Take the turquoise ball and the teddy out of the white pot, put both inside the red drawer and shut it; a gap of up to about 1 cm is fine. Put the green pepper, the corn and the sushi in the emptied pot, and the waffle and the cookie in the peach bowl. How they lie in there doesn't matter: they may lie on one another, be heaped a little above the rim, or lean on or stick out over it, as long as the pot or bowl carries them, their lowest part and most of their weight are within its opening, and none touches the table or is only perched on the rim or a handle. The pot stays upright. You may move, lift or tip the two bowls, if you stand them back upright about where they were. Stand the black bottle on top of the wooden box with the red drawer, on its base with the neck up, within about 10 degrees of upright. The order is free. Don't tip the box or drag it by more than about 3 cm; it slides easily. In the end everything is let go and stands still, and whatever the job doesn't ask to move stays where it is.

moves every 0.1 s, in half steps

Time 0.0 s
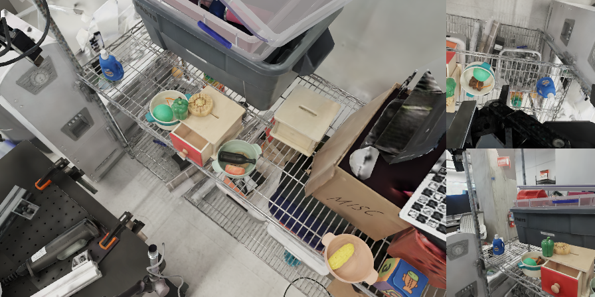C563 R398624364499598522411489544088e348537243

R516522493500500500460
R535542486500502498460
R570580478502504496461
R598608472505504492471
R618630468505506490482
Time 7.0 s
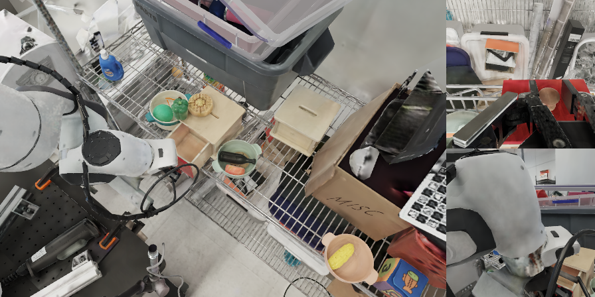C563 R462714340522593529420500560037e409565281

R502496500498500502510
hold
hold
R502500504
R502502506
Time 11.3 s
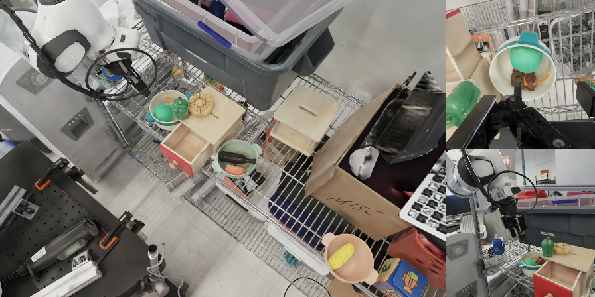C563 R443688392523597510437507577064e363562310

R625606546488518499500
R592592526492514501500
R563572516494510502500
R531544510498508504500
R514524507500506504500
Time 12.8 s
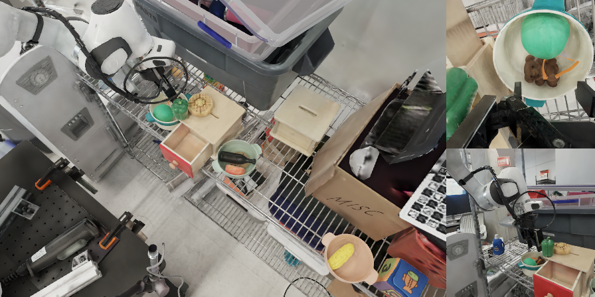C563 R458703397523597504442510581064e373579321

hold
hold
hold
R510522503500502502500
R519546509502506504500
R525564512502506504500
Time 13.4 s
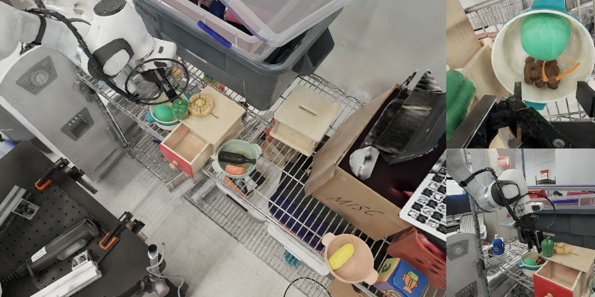C563 R459705397522598504443510582064e374581322

R529574514502506504500
R525572516
R519568517
R511558513
R504552506
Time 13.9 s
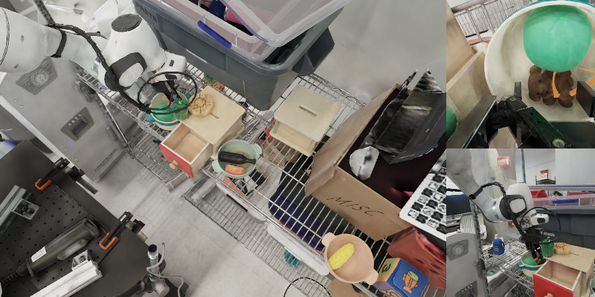C563 R462718396520598501444511582064e379590325

R502532506506500500500
R503516510508500499500
R504510506506500498500
R504510506506500498500
R504510506506500498500
R504510506506500498500
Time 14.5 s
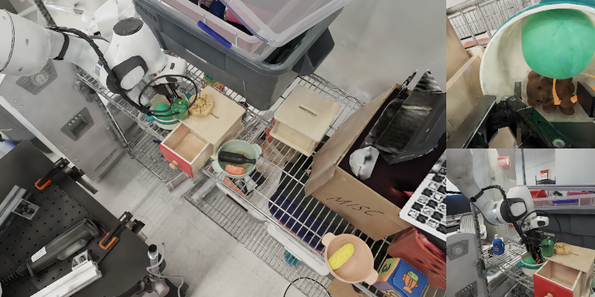C563 R462720397520598502445510583064e380592325

R504510504
R502508502
R502508500
R502508500
R502508498
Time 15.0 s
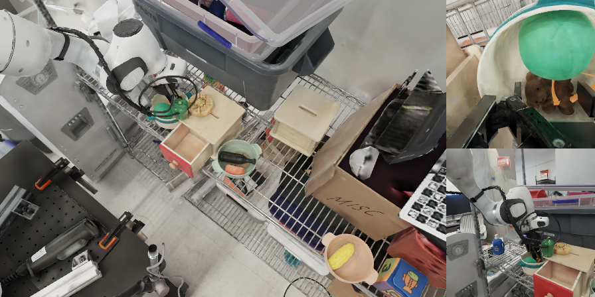C563 R462720398521598503445509583064e380592325

R502508498
R500508496
R500506496
R500506496
R500506496500498500460
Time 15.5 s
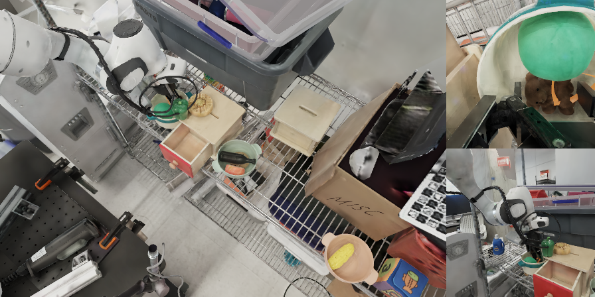C563 R462720398521598504445508583062e380592325

R500506496500498500460
R500508494500498500460
R501510488498500502460
R501510488498500502460
R501510488498500502460
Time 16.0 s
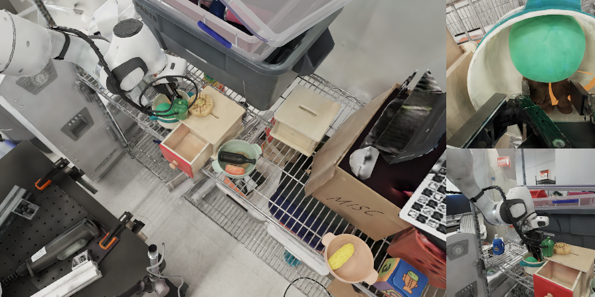C563 R462720399521598505445508583049e380592325

R499510488498500502460
R499510488
R499510488
R499510488
R499510488
R491490481
R482470475
R478448474
R472424474
R471416480
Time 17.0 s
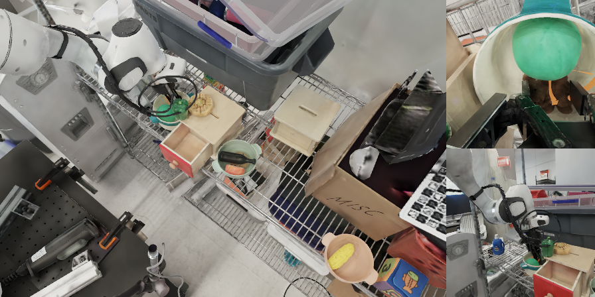C563 R462717397520598505445507583049e379590324

R469414482
R471432482
R475450478
R485462483494498500490
R493468489494498500490
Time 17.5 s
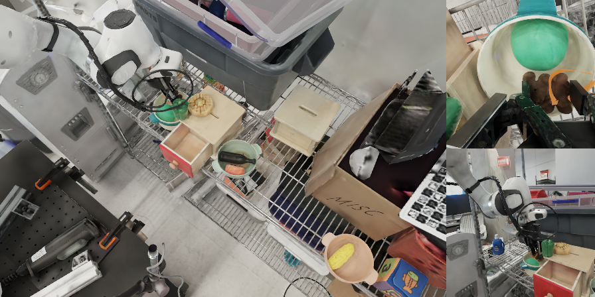C563 R460712398520598506445506583049e377585323

R495470492494498500490
R495470492494498500490
R495470492
R495470492
R493470491
R491472491
R490476493
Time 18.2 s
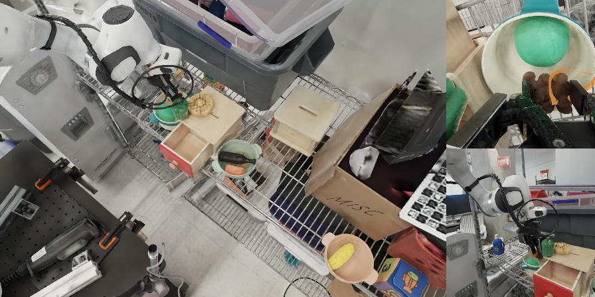C563 R460709398521598505443508582049e377584323

R492486493
R495496492
R497502492
R498506496
R500504500
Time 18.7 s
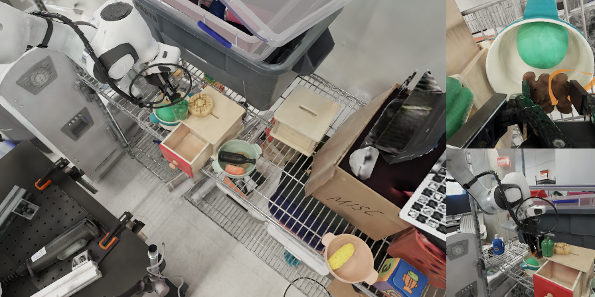C563 R459708396520598504444509582048e376582322

hold
R502500504
R502500504
R502500504
R502500504
R504500504
R504500504
R504500504
R504500504
R504500504
R504500502
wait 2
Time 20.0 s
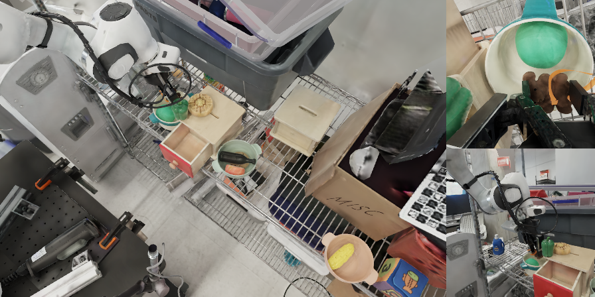C563 R459707397521598504444508583048e376581322

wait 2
R488478493
R477454484500498502490
R464410472498496504490
R449374457495492508490
R440352432493488514490
R434344409493486518490
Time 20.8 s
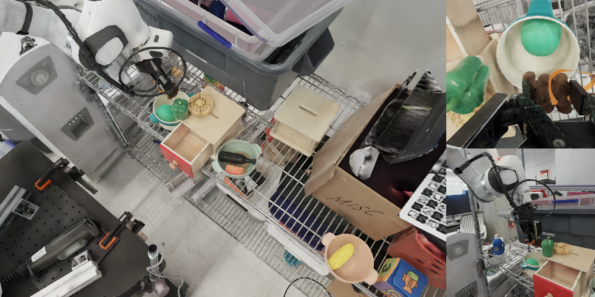C563 R457691394521598504441509580048e372570315

R440352382491482519490
R447364362491478521490
R464400349491478521490
R478432344493478522490
R507488358493478522490
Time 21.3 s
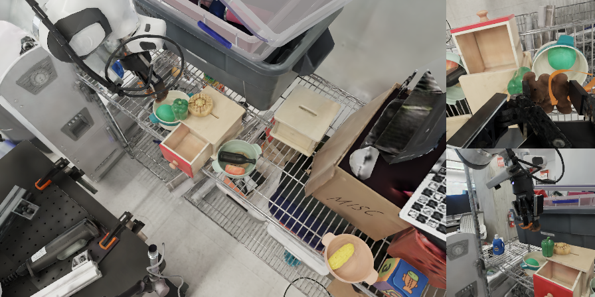C563 R455669372513599502433507574048e371552297

R534530372493476522490
R562578406493476520490
R576612439495478520490
R570638471495480518490
R569652492495482514490
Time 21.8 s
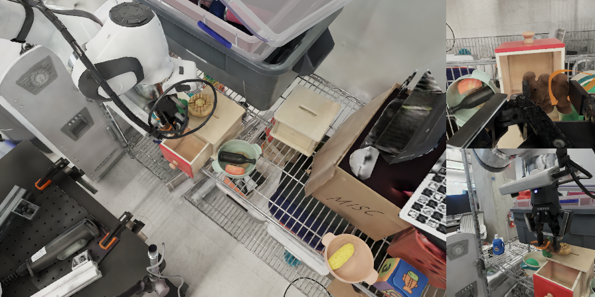C563 R467683353503600497424504565048e380555297

R553644512497486510490
R541632521502490506490
R521612517504494504490
R503596510506496504490
R496574506506496504490
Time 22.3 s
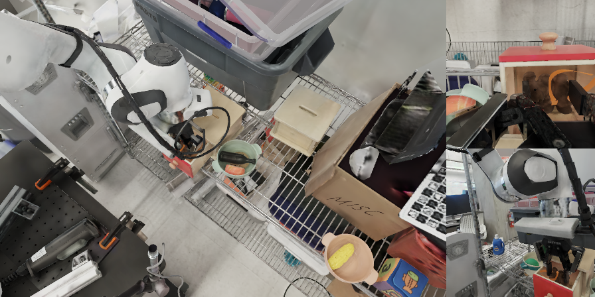C563 R471705351501600494421504562048e389568306

R494558504506496502490
R498536506506498502490
R499520508508498503490
R499510510508498503490
R501506510508498503490
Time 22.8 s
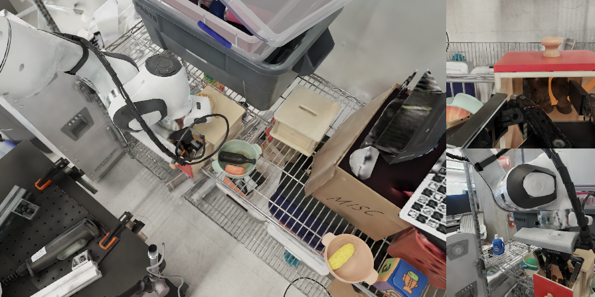C563 R470710351501600494421504561048e391570308

R499506510506500502490
R497506510506500504490
R499506508506500502514
R502504504504498502508
R504504502502500500508
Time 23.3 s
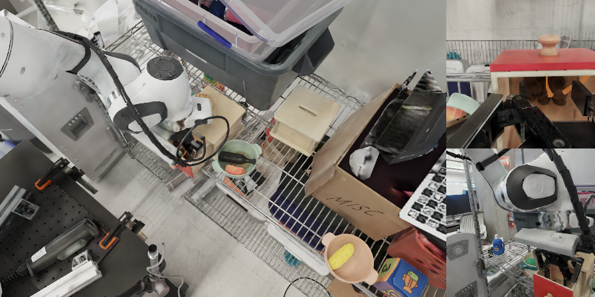C563 R470711352499600497421501561055e391571307

R502502502
hold
hold
hold
hold
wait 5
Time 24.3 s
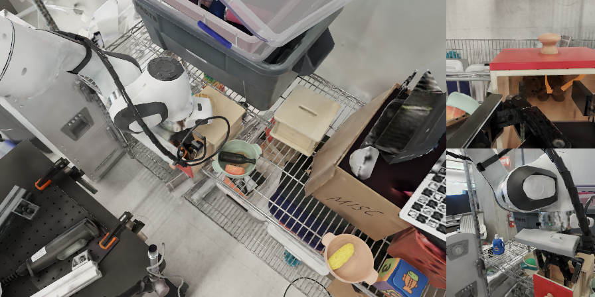C563 R470711352499600497421501561055e391570307

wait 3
R494474496
R491448491
R486402493500510498518
R478364495500518496518
R449358509500528496514
R423370519498532496505
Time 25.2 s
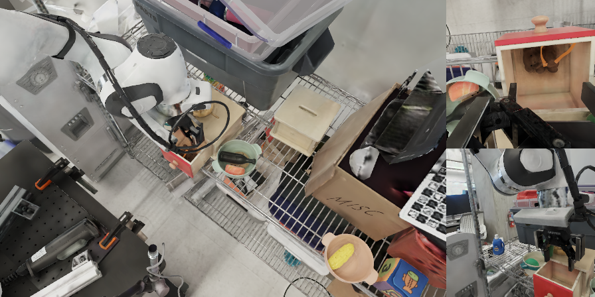C563 R472695356505600500428504569073e385564305

R389420539498540494500
R368466552498544494500
R377516570497548490500
R400548588497550486500
R438572592497548484500
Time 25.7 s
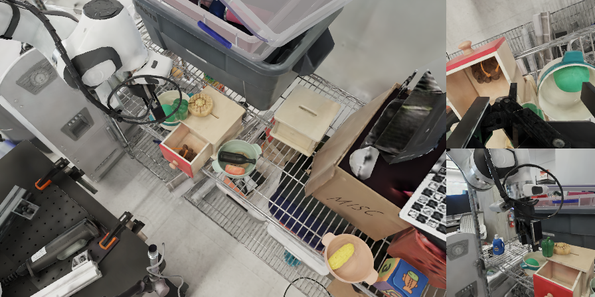C563 R450691374509600500451504587072e372560307

R470588594497546484500
R508584585497538486500
R533576578499530488500
R544554561499520492500
R545538545498512496500
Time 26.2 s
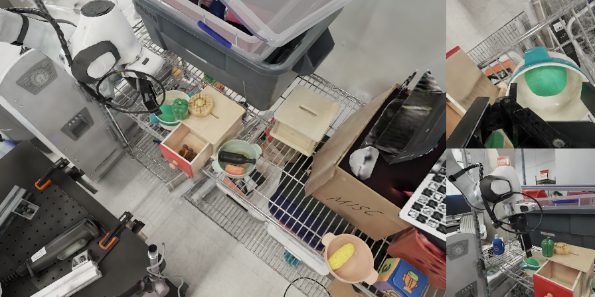C563 R449704388517598497470508595072e369574319

R534520524498508498500
R521508509
R510500501
R502498496498502506500
R498498494498502506500
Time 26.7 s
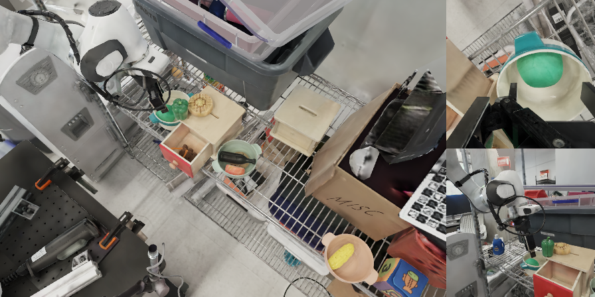C563 R453706391519598497472508596072e370578322

R499498492
R498500494
R496500498
R494500500
R494500502
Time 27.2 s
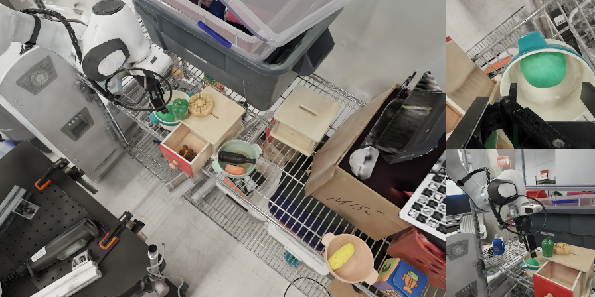C563 R453706391517598496473509596072e371578321

R496500500
hold
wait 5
R498520496502496498500
R500542494504494498500
R510560501504494496500
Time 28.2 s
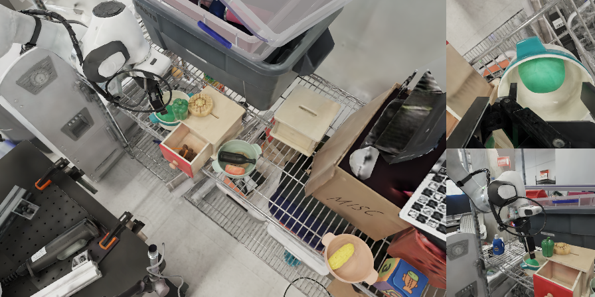C563 R452708391516599497472508596072e372579322

R526572508502496494500
R526572502502496494500
R522568501502498494500
R518548503502498494500
R514530505502498494500
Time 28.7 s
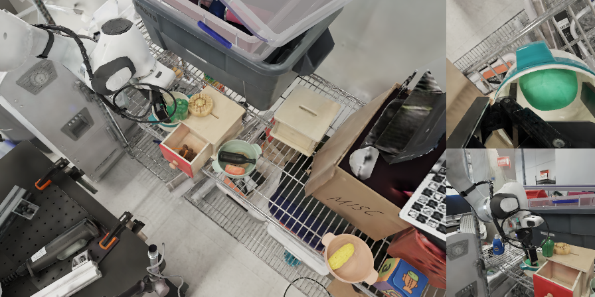C563 R453718389516599497471508595072e375584323

R513516509502498494500
R511510511504498494500
R511510511504498494500
R511510509502498494500
R510512505502498496460
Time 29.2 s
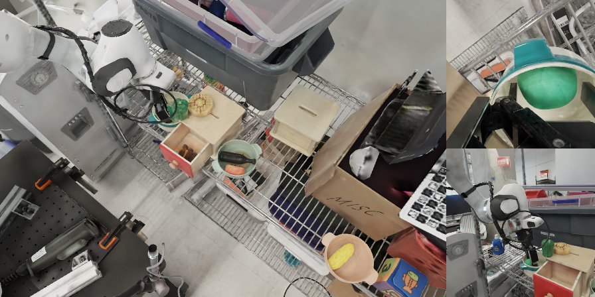C563 R454718390517599498471507595071e375585324

R508510503500498496460
R506506502500500498460
R502502502500500498460
R502500500500500500460
R500500498500500500460
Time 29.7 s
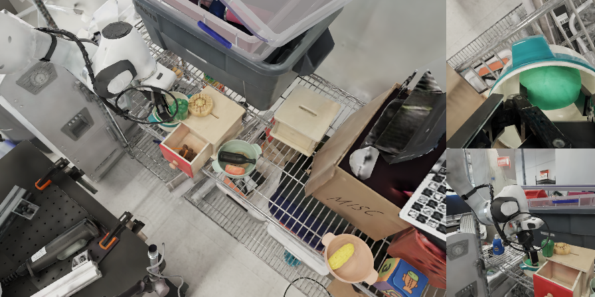C563 R455719390518598499470507595053e375586324

R500500498500500500460
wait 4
R506476506
R511454517
R513440519
R509434517
R498448506
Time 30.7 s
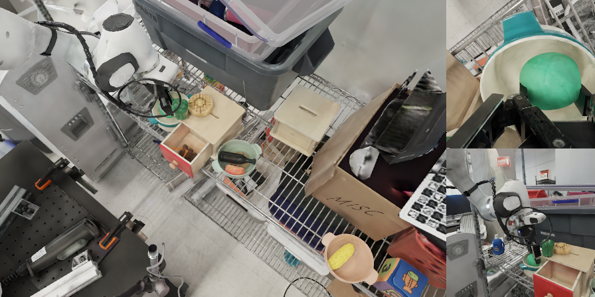C563 R458714394520598501470505595053e375586324

R490462497494500504490
R487476489494500504490
R483484485492500503490
R485484483492500503490
R485484483492500503490
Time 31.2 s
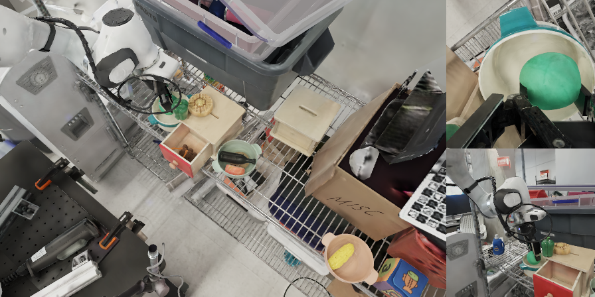C563 R458712395519598501470505595053e375584323

R487484485494500502490
R487484485494500502490
R487484485494500502490
R487484485494500502490
R491486487
R493492489
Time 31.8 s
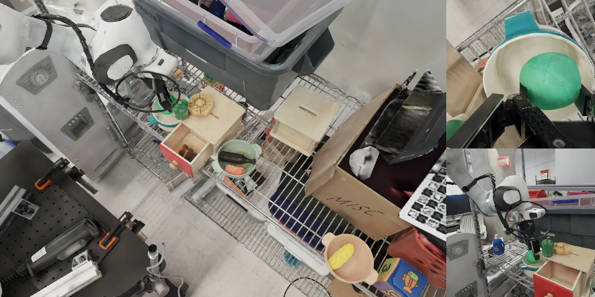C563 R457710394519598499469507595053e375583323

R495496492
R498502494
R498502498
hold
R502502504
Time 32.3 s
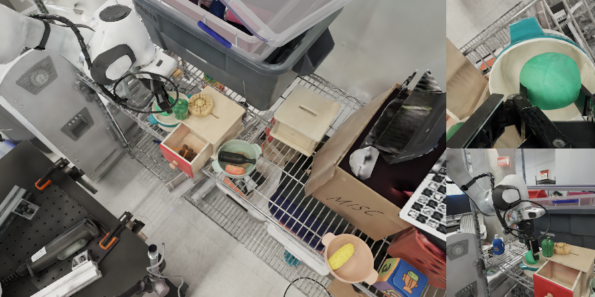C563 R456710392518598498470508595053e374582323

R502500504
R504500504
R504500504
R504500504
R504500504
R504500504
R504500504
R504500504
R504500504
R504500504
R504500504
R504502504
R502502502
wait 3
R486480495500496500490
R472456492500492498490
R450418463502480496490
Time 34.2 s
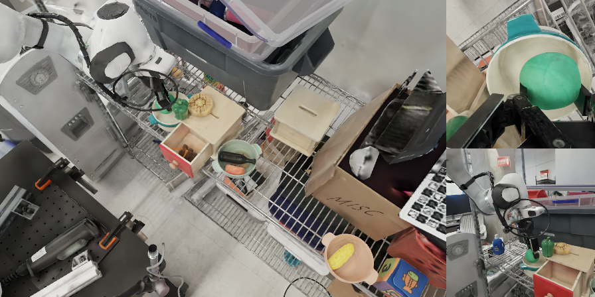C563 R456707394520598499468507595053e373579321

R430390429502470494490
R434380381502458494490
R440382346504452496490
R475406324504448496490
R504426316504446496490
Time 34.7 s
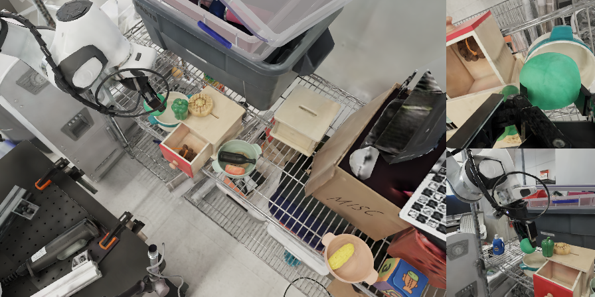C563 R454689377527596507446509584053e369560307

R541462336504446496490
R569490360504448494490
R588524412506454494490
R597552452506460494490
R577574489504470496490
